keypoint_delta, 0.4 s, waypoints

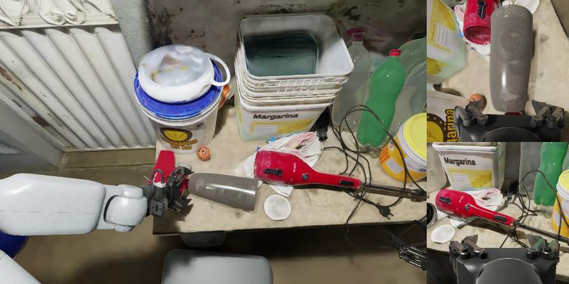R 483 720 141, -24 58 78, 96 3 28, 89. L -70 828 289, 48 75 45, -11 56 -82, 89. Camera 925, 0 88 48, 100 0 0

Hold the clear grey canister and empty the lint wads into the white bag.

L494504498487504502499501498
